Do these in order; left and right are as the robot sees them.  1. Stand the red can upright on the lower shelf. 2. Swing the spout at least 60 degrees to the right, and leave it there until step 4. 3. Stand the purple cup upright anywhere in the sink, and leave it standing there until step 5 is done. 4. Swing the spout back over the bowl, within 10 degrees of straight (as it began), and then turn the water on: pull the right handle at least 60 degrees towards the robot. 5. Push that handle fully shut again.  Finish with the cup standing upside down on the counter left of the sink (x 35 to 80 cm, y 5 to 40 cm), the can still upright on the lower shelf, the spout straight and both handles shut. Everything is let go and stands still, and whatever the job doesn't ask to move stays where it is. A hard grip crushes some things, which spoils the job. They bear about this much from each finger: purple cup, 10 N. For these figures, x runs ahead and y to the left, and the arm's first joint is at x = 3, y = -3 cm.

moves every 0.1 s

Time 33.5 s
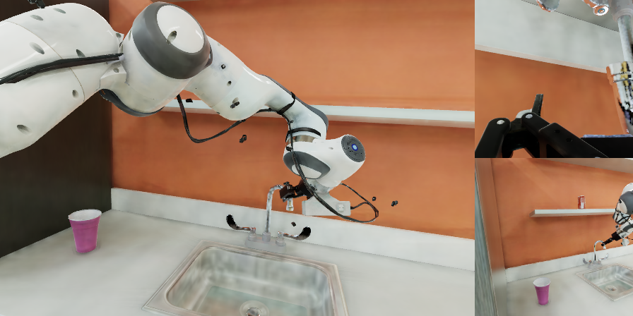C508 R554565456486562577402500481087e465479355

R508507496
R507505497
R504502499
hold
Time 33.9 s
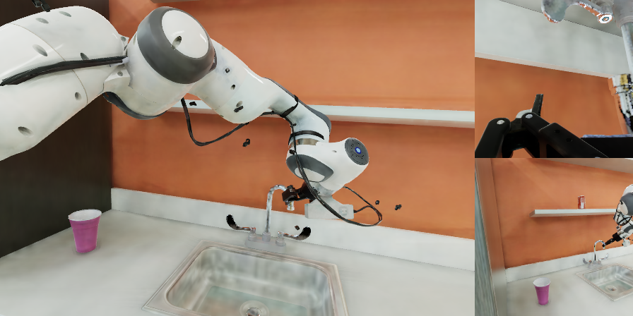C508 R556567455486563576402500482087e467481355

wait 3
R499499500
R498499500
R498499500
R498499500
R498499500
R498499500
R498499500
R498499500
R498499500
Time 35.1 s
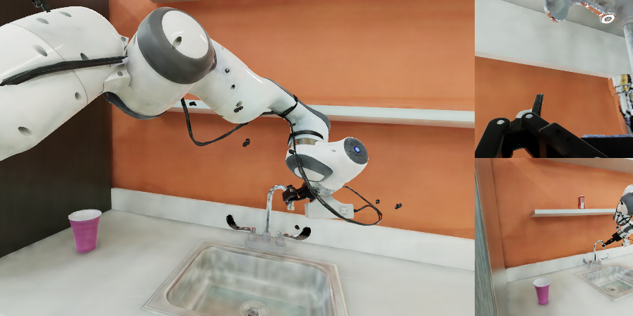C508 R556567456487563576402501483087e466481355

R498499500
R498499500
R498499500
R498499499
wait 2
R499500498
R498496487
R498492475
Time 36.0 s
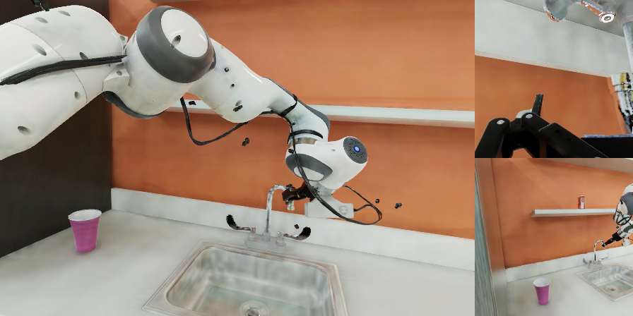C508 R556567455487563576401501483087e466479355

R492487464500499501500
R485483456500496501500
R479483455500494500500
R464488465501490500500
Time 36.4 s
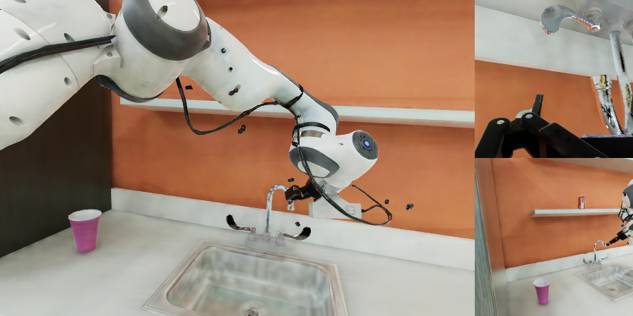C508 R556563445487564576401500484087e465473351

R452494478501486500500
R442500488501483500500
R453502494500486500500
R453503497501486499500
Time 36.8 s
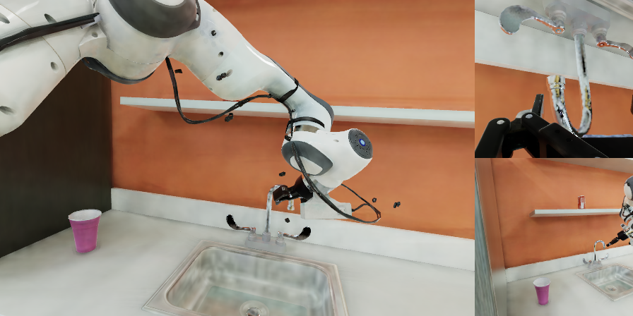C508 R543562440478563574404499472087e460466348

R453503498501485499500
R448504498502483499500
R458502498501486500500
R458502498502486500500
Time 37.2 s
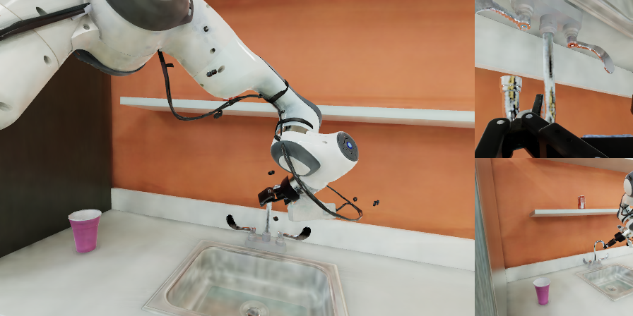C508 R530564441468563571408498461087e458464347

R456501499502485499500
R451502499502484499500
R459501499501486499500
R458501499501486499500
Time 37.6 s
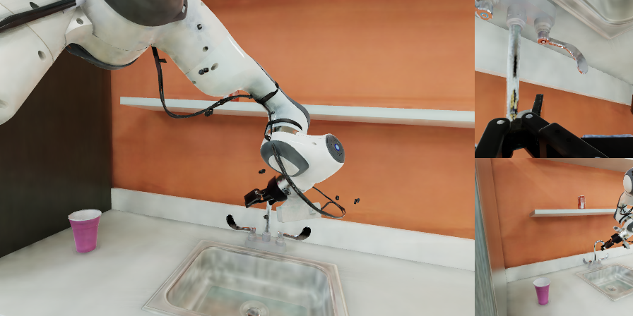C508 R519566441461563567413498451087e455462347

R456501499502485500500
R451502499502483500500
R461501498502486500500
R461501498502486499500
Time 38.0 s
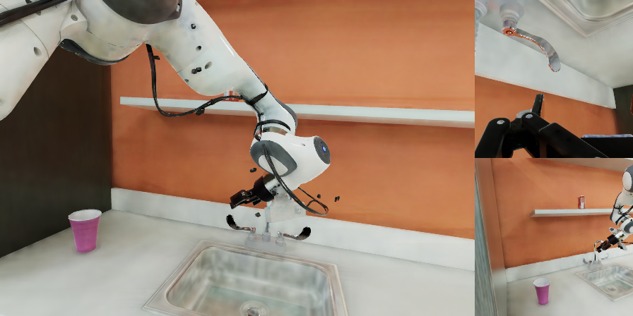C508 R506567442452562561420497440087e453461347

R458501498502485499500
R453501498502484500500
R461500499502486500500
R460500499502486500500
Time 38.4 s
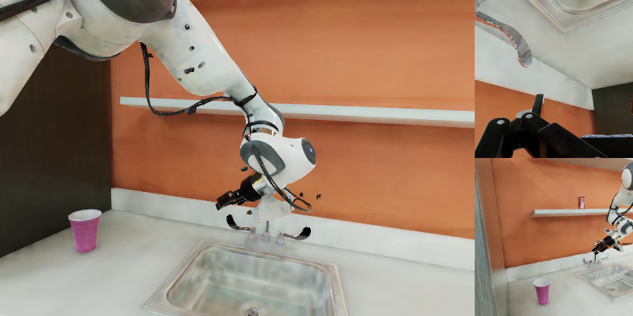C508 R495569443445562556427497432087e451460347

R459501498502485499500
R454502498502484500500
R463500498502487500500
R462501499503486500500
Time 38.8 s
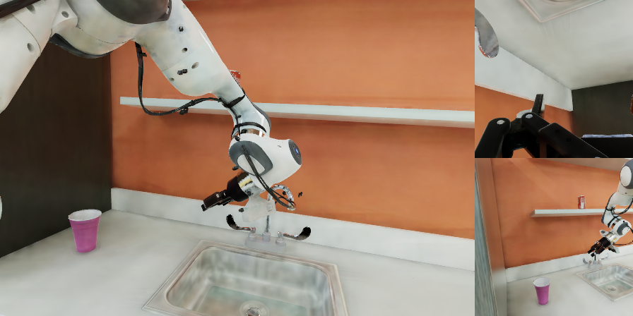C508 R481570443438562548437497423087e448459348

R460501498503485500500
R455501498503484500500
R463500498502486500500
R462501499502486499500
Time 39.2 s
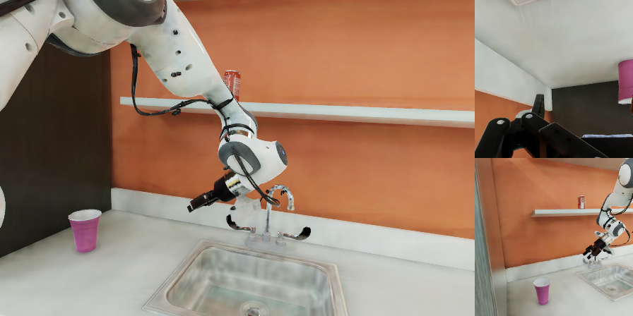C508 R469572444432561541447497416087e446459349

R460501498502485500500
R455501498502484500500
R465500498502487500500
R464501499502486500500
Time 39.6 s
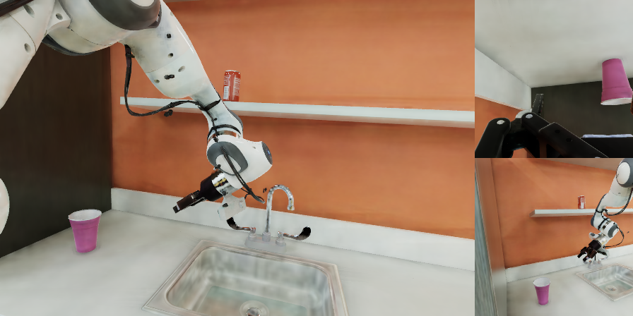C508 R457573444428561533457497410087e443459350

R462501498503485500500
R457502499503484501500
R466502499502486500500
R465503499502486500500
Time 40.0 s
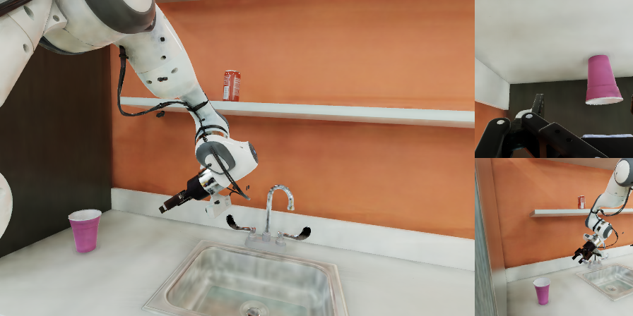C508 R444574444424560524468498405087e441459351

R463504500502485500500
R458505501502484501500
R467504501502486501500
R466506503502486501500
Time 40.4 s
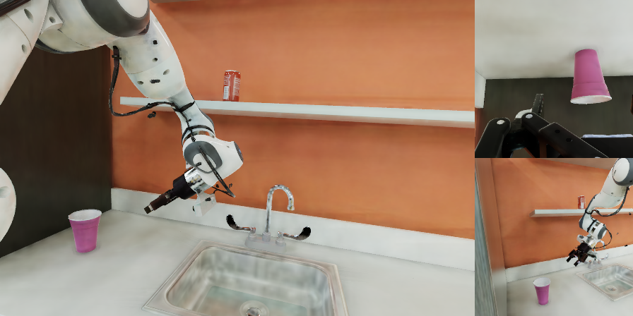C508 R432575444422560515479498402087e438460352

R466507504502485501500
R461508505502483501500
R470508505502486500500
R470508506502486500500
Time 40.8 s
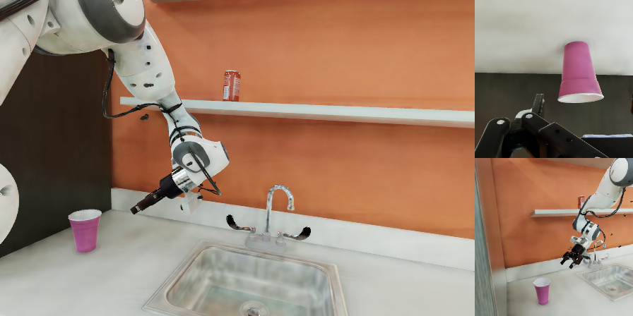C508 R420576443420560506491498400087e435461354

R473508506502486501500
R475507506502487501500
R477507507501488501500
R483506506501490501500
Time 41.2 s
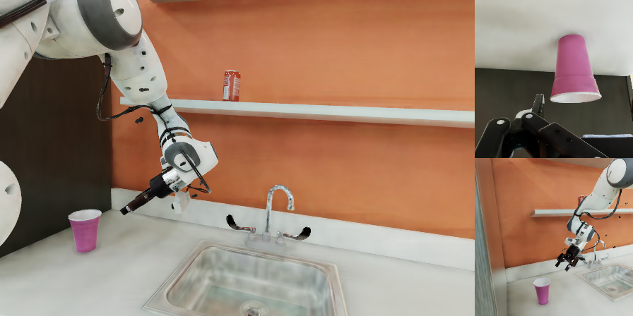C508 R411577444420560499500499400087e433462356

R487505506501491501500
R490505505501492501500
R492504505501492501500
R493504505501493501500
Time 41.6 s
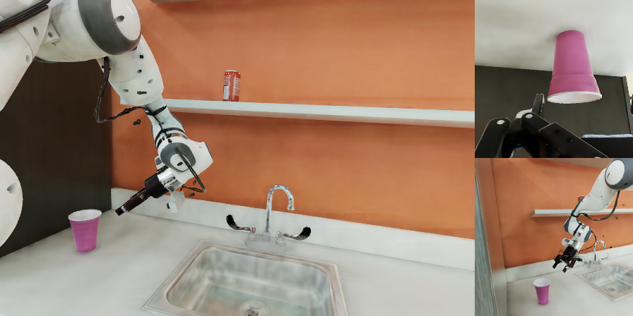C508 R407578444420560496505499400087e431463357

R493504505501493501500
R493504505501493501500
R493504505501493501500
R496503505501494501500
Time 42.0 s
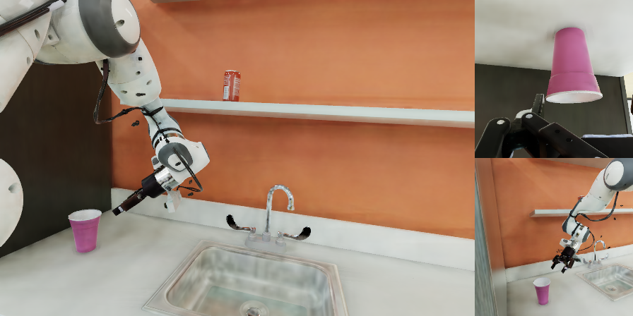C508 R404578444420560493508499400087e431464358

R499503505501495501500
R501503504501496501500
R502502504501496502500
R502502504501496502500
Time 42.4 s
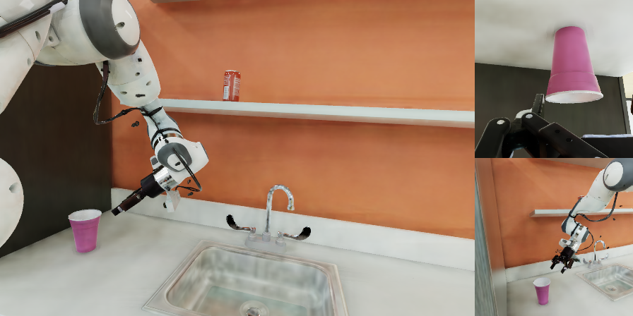C508 R404578444420560492510499400087e430465358

R503502504501497501500
R503502503
R503501502
hold
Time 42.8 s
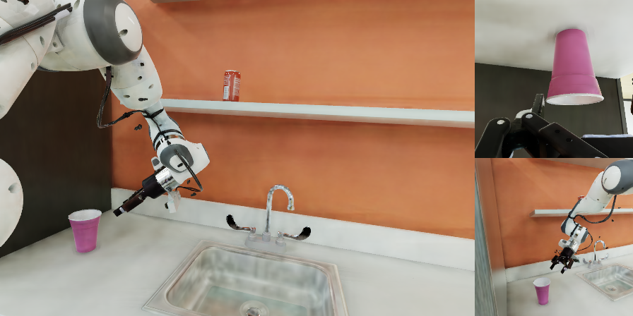C508 R404579445420559490512500401087e431467360

hold
R499498499
R498499499
R498499499
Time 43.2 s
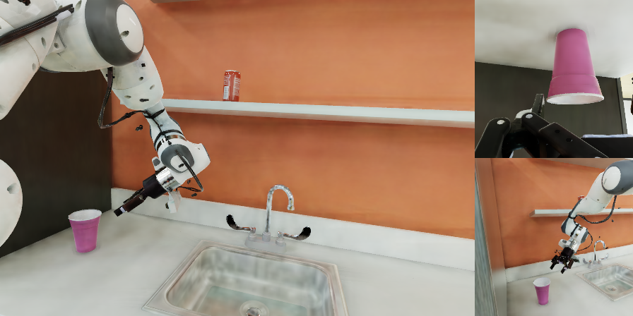C508 R404579446420559490512500401087e431467360

hold
hold
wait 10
R496508499499500504500
R491517500499500508500
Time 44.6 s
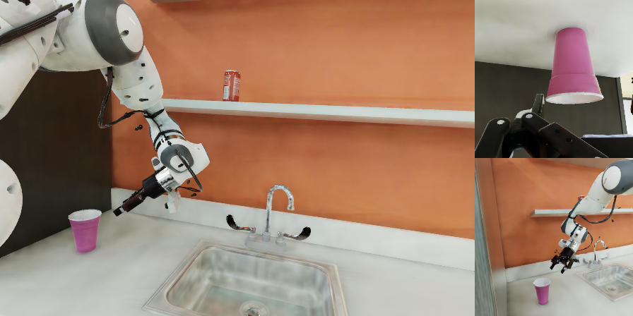C508 R404579445420559490512500401087e431467360

R483529501498500514500
R476538503498500520500
R478536507499501519500
R473535510500501517500
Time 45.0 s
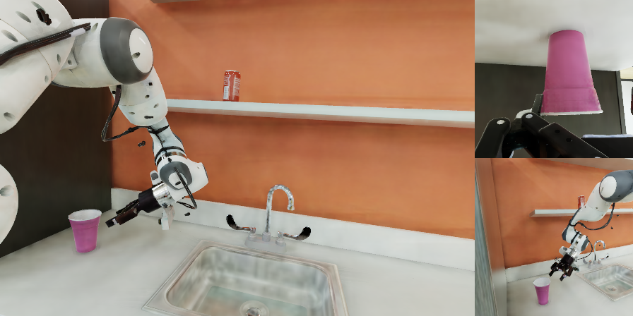C508 R399587442414549488513498401087e434473364

R468531511501501514500
R472521512501500511500
R467517510501500508500
R467514509502501506500
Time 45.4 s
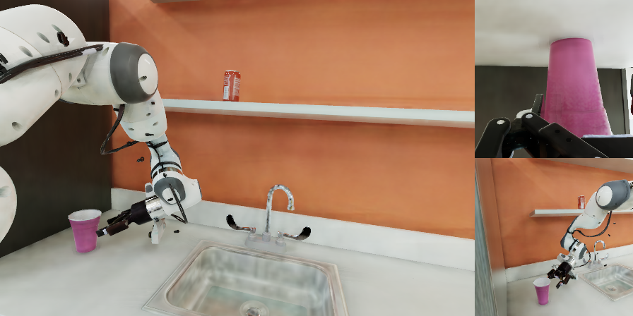C508 R390595442409540487513498401087e435481369

R472512509502501504500
R474514507502501503500
R476515506502501502500e496511506
R478515505502502502500e497510505
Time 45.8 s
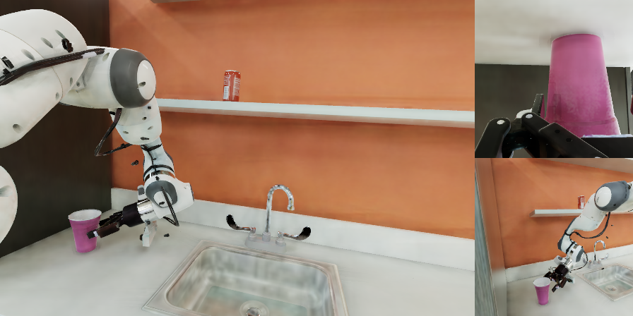C508 R384596442409539487514498401087e433482369

R481514504502502502500
R485512503502502502500
R488511504502502502500
R489510504502503502500
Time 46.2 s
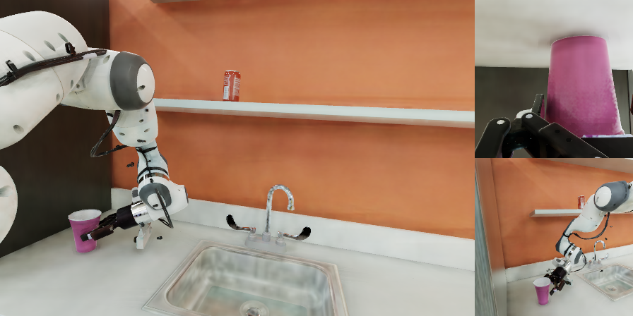C508 R379598441409539486514499401087e433483370

R488510504502503502500
R487511504501503502500
R488510504
R490510505e501507503
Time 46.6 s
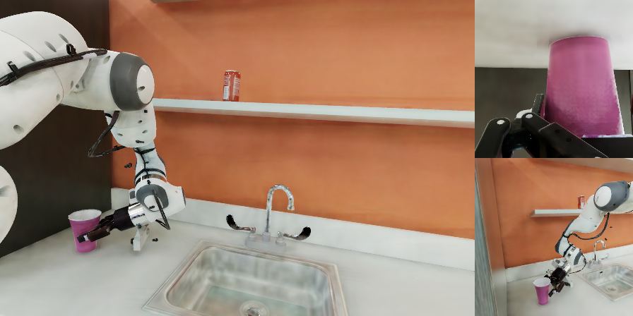C508 R377599440409538487514498401087e432483370

R493509505e501507503
R494508506
R497507505
R498506505
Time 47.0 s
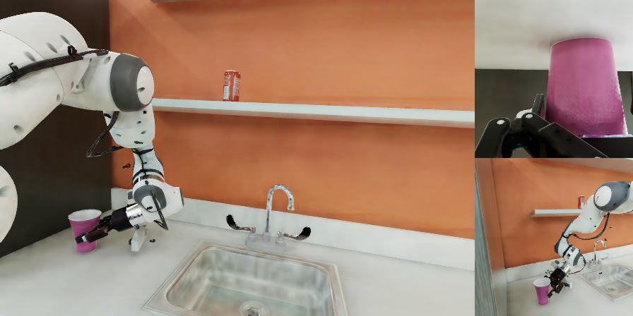C508 R375600440409539487513499401087e432483370

R499506505
R499504505
R499502505
R499500505
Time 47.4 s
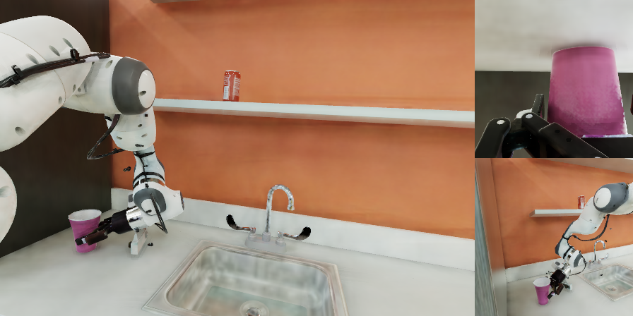C508 R375602441408537489511499401087e433485371

R499499504
R499499502
hold
hold
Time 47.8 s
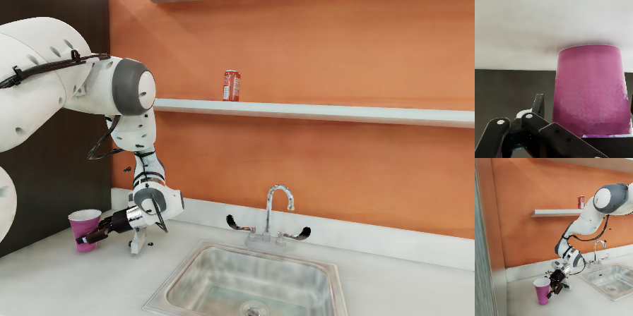C508 R375601442408537489511500401087e433485371

hold
hold
R500500499500499499487
R500500499500499499487
R500500499500499499490
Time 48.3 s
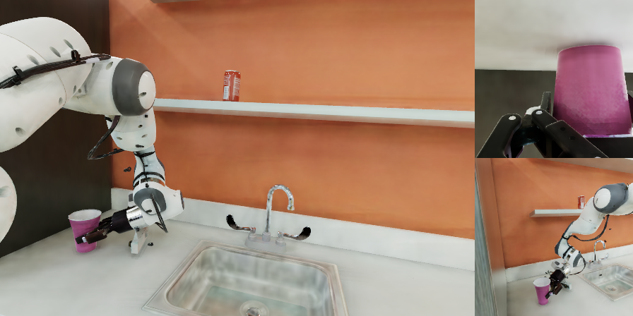C508 R375601442408537489511500401074e433485371

hold
hold
hold
hold
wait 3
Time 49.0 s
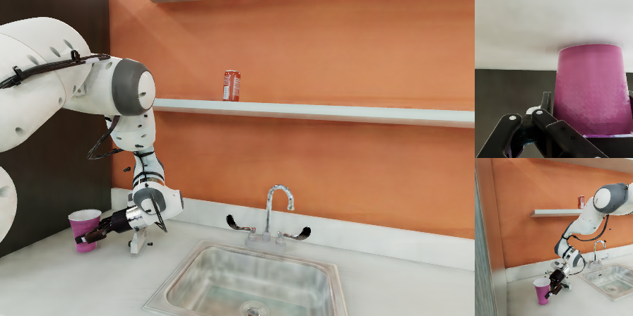C508 R375601442408537489512500401074e432485371

R502500499
R502500499
R502493499
R501485499
R500474499
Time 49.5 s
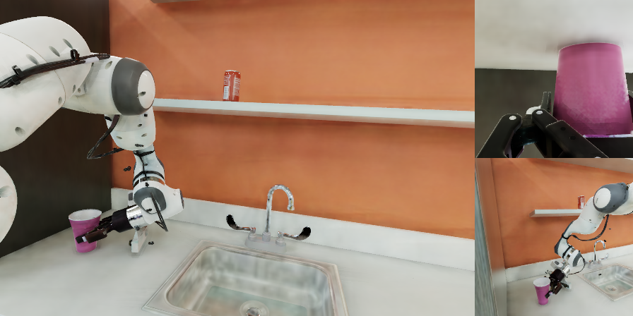C508 R375601442408538489512501401074e432485371

R500464498
R500459495
R500457492
R500468490
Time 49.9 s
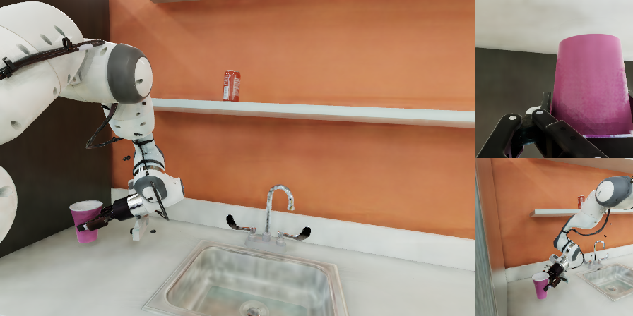C508 R375591445408538489512502401074e432479368

R500479489
R500489488497501501500
R500494488497500501500
R500496491
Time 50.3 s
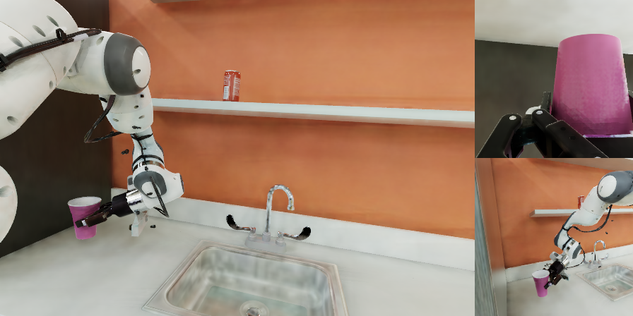C508 R375588442408538489512501401074e432476366

R500495496
R500496500
R500497501
R500498502
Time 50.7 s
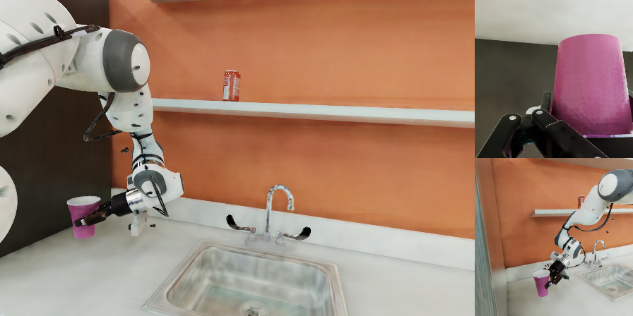C508 R375587441408538488512500401074e432475366

hold
hold
hold
R512501498500502501500
R525501496500503501500
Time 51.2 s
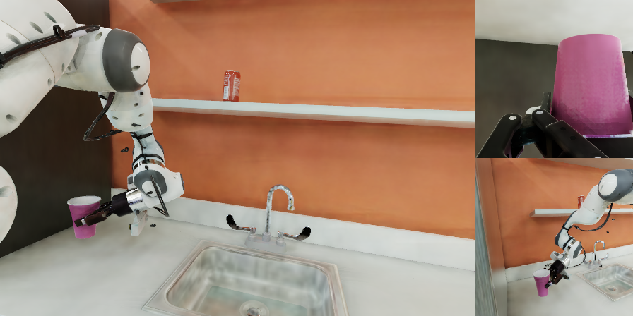C508 R376587441408538489512499401074e432475365

R538500492500504501500
R546498490501505501500
R549497488502504501500
R535497489503502501500
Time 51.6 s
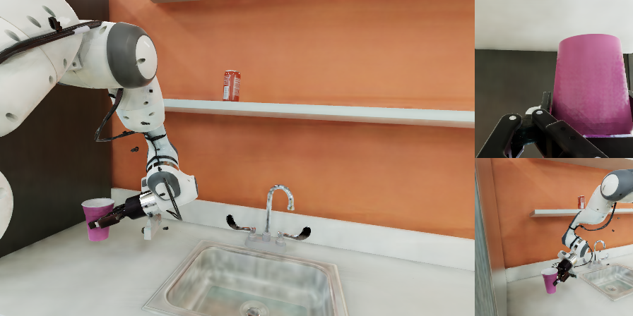C508 R389587439408538493506497400074e436473364

R534498488503502501500
R534499488503502500500
R540500486503502500500
R534500488503501500500e521495491
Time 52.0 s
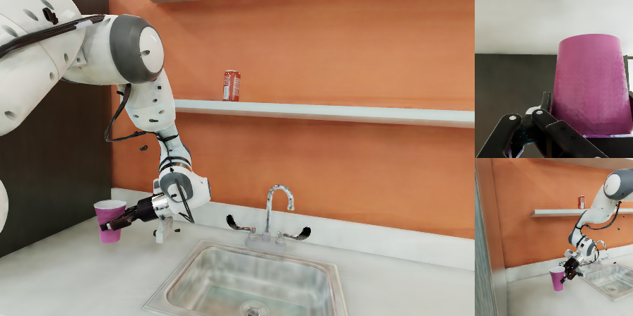C508 R400587437408538497502497400074e441472362

R537499488503502500500e524496490
R538499488503502501500
R542498488503502501500
R533498490504501501500
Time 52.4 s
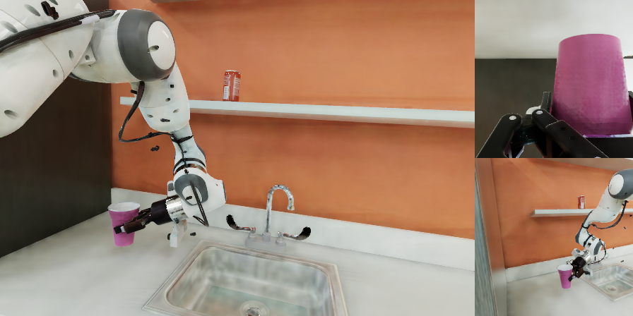C508 R413587434407538500499497400074e446471360

R534499490504502501500
R536500489503502500500
R541500487503502500500
R534499489503501500500e521499490
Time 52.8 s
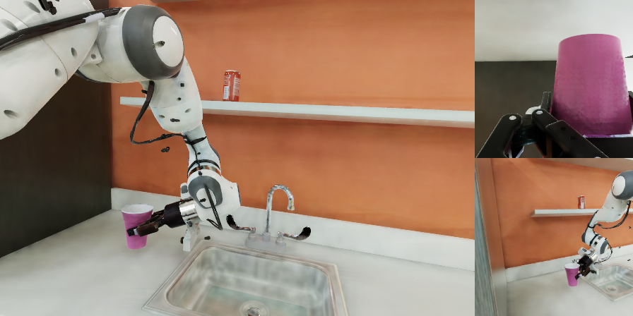C508 R424587431408538504495497400074e451471358

R536499489503502500500e523500489
R538499490504502500500
R542499490504502501500
R533499492504501501500
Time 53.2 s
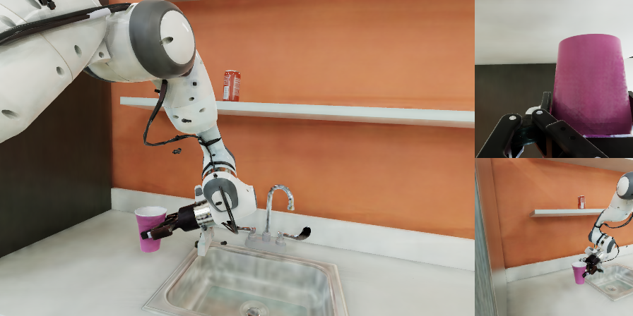C508 R436587428408538508491497400074e457471355

R536499493503501500500
R539501493503501500500
R544501493503501500500e525509490
R536502495503501500500e524510491
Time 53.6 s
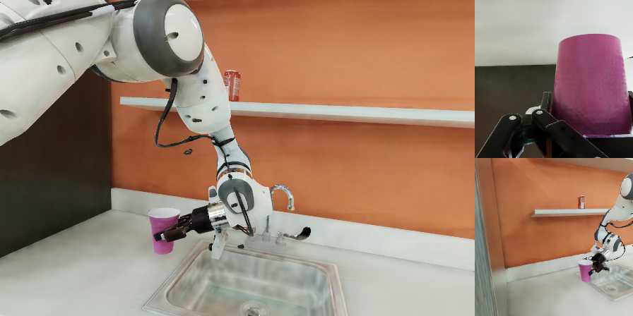C508 R447586424408539511487497401074e461471352

R539503495503502501500
R540504496503502501500
R544505495503502501500
R536506498503501501500
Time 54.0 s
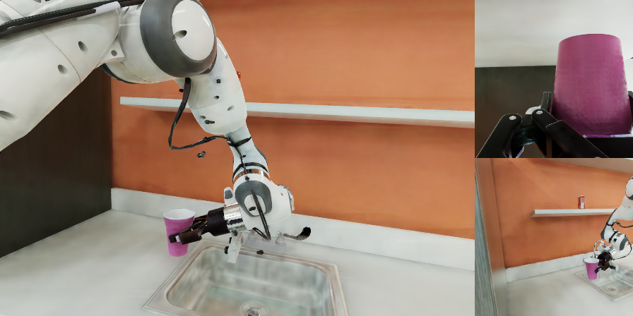C508 R458585422409539515483498401074e466472349

R538508497503501501500
R541509496502501501500e527521493
R546510495502501501500e530524491
R539508497
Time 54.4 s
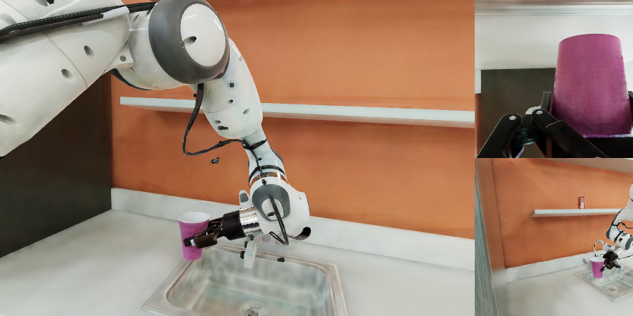C508 R470586419410539518480499402074e472475346

R537516498502502502500
R535526499
R536534499502501501500
R527530501
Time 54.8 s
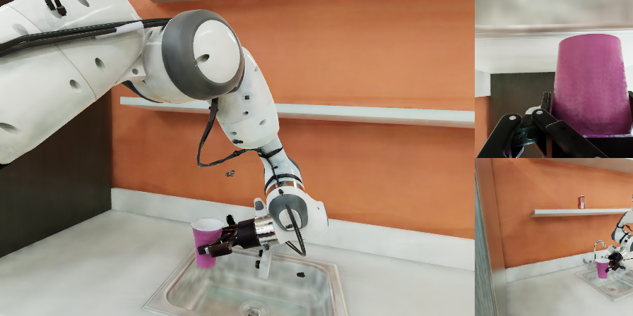C508 R480590416410539521477498403074e477480345

R520536503e525539498
R513543504e524542499
R510550506503499501500
R509545508
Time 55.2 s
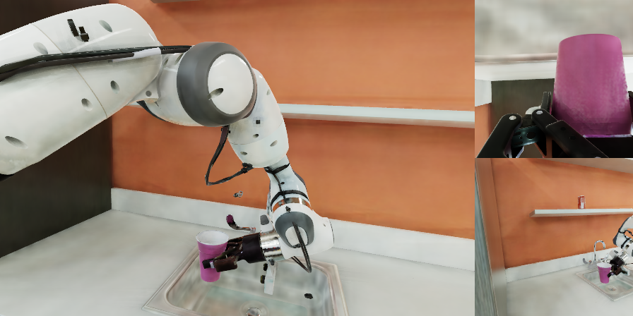C508 R483598415410538520477497403074e482487345

R508548508503500500500
R507550508504499499500
R507551509504499499500
R506550509504499499500e517547496
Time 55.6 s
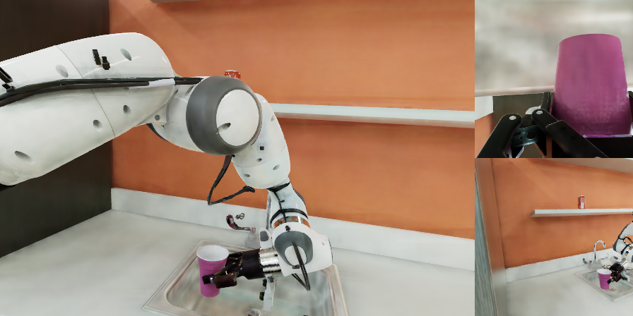C508 R483612415409537520477496403074e485498346

R506546508505499499500e516545493
R506538509505500499500
R508531509504501499500
R508526509504501499500
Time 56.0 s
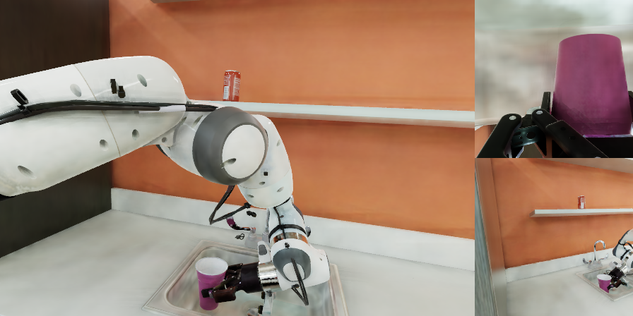C508 R483620415409537520478496403074e487505346

R507523509504500499500
R506519509504500499500e510524491
R505519508504500499500e510523489
R506518508503501499500
